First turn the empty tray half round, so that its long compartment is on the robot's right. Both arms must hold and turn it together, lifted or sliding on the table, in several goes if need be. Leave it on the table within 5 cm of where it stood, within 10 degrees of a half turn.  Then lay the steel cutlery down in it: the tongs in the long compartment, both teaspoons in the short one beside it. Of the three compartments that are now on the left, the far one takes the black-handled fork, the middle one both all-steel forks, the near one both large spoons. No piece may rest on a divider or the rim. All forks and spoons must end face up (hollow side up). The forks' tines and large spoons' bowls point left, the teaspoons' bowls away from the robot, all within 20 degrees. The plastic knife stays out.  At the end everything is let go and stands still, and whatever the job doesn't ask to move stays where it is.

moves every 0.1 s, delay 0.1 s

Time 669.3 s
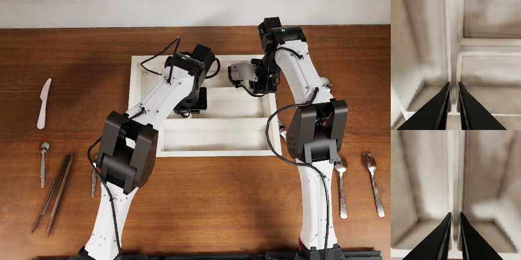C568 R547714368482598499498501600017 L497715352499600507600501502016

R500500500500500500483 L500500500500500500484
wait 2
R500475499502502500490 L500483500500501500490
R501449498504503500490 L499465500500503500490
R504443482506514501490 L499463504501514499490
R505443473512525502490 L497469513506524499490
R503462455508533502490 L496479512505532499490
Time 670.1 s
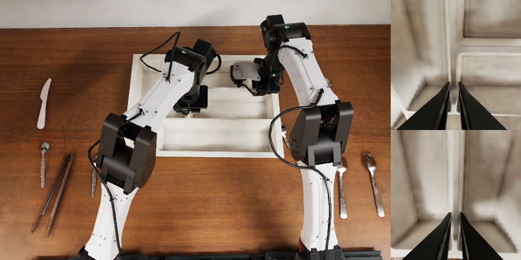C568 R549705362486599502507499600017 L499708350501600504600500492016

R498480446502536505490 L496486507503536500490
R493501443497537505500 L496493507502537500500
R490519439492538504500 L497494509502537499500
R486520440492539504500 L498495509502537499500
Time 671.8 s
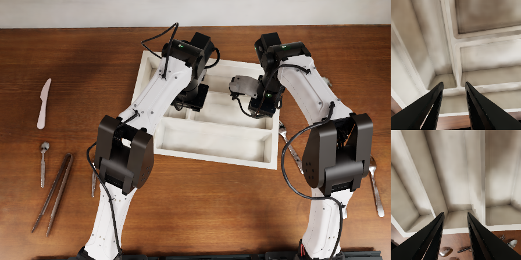C568 R548704351495600495527506596041 L497703350500600503598500479041

R511493529503485494500 L504490505503491500500
R509501517502490496500 L504490505503495500500
R508509507499495497500 L504491506504497500500
R507512504498497498500 L504494505503498500500
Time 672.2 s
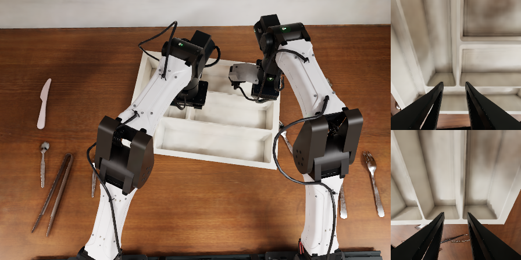C568 R549700357498600499515501599041 L497702350500600504599500486041

R507512504498498498500 L503496503
R506511504497499498500 L502497503
R505509503
R504505502
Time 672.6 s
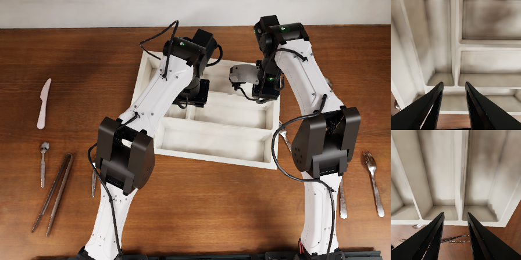C568 R550703358499600497514503599041 L498701351500600506599501487041

R502500501
R500498501
hold
hold
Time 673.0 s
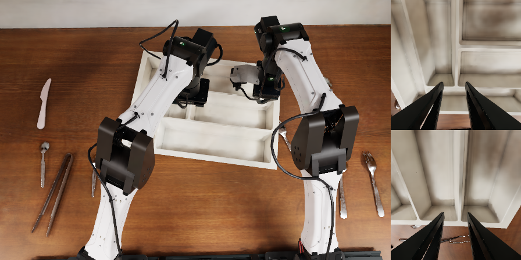C568 R551702358500600497514503599041 L498701351500600506599501487041

hold
hold
R501509502502500501500 L501512500
R502518505503499501500 L502523499500501499500
R503526500 L501533497
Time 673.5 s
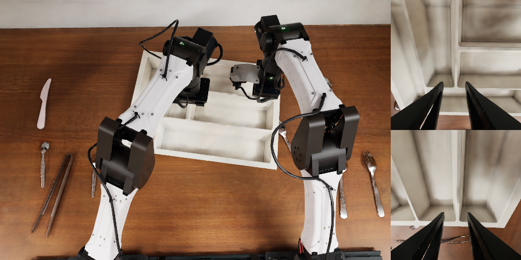C568 R550705360499600500514500599041 L499702353502600509599500487041

R503526495 L498537491496501502500
R502524494 L499531493497501501500
R501524494 L499531494497501501500
R502519493 L497525492496501502500
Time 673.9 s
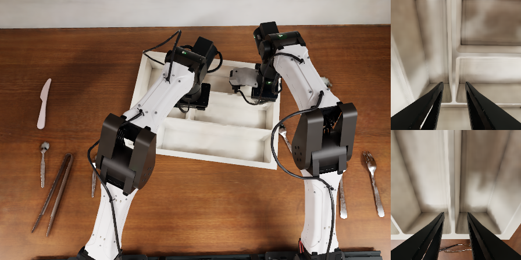C568 R551711361499600502513498599041 L500710353502599510599499487041

R502514492497500499500 L497520491496501502500
R502512493497500499500 L497517491496501502500
R502511493 L496516491496501502500
R502510493 L497515492496501502500
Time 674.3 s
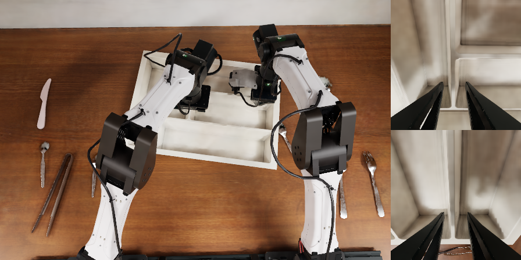C568 R551712361499600502513499599041 L500712353502600510599499487041

R501510493 L497515492496500502500
R501508494 L497512494497500501500
R501505496 L498510496
R500503498 L499506497
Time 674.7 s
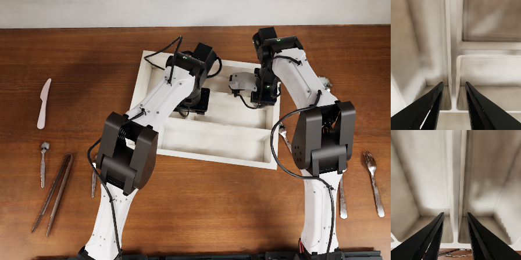C568 R551714359499600499513501599041 L499714351501600507599500487041

L499503499
hold
hold
hold
R500500500500500500460 L500501500499500500460
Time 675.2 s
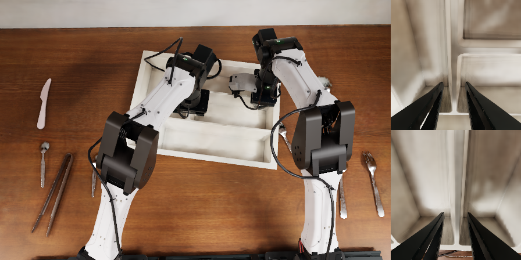C568 R551714359499600499513501599041 L499715351501600507599500487041

R500500500500500500460 L500501500499500500460
R500500499500500500483 L500500501500500500483
R500500498499500500484 L500500501500500500484
R500500498499500500484 L500500500500500500484
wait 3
R500479498501501501490 L500484500500501500490
R500458497 L500469500500502500490
R500452481503512501490 L500464504501512499490
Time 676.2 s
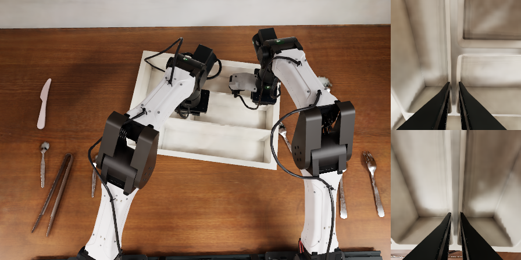C568 R551713357500600496513504599017 L499714349500600503599500486016

R499449472508522501490 L499465511504522499490
R496458461509529501490 L497472515506530499490
R493465457508532501490 L498476516506532498490
R487473455507533501490 L498482513505533499490
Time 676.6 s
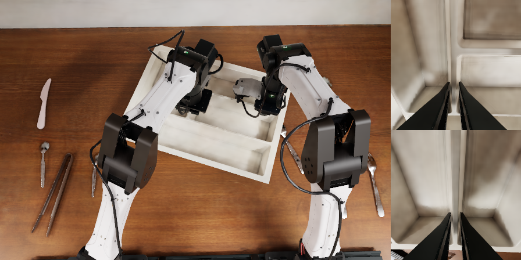C568 R553708344500600496538504592017 L500709349502600502592499462017

R481478455506533501490 L497485512504533499490
R476480457506533502490 L497485513504533498490
R473480458506533502490 L498483513505534498490
R470480460506534502490 L501481513505534497490
